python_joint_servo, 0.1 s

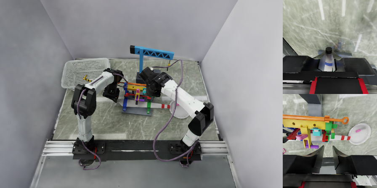R joints 42 97 95 -68 19 43, 289 -89 196, 46 -3 -89, -7 -100 0, 32. L joints -24 117 93 -78 -10 -107, 317 161 66, -12 23 -97, 98 -12 -15, 22. Camera -150 -2 952, 50 -2 -86, 0 -100 2
right.servo_j([0.733, 1.697, 1.653, -1.182, 0.336, 0.749])
right.gripper.move(0.032)
left.servo_j([-0.415, 2.047, 1.624, -1.356, -0.166, -1.869])
left.gripper.move(0.022)

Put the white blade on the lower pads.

right.servo_j([0.754, 1.740, 1.705, -1.217, 0.338, 0.812])
left.servo_j([-0.414, 2.047, 1.622, -1.356, -0.166, -1.871])
left.gripper.move(0.000)
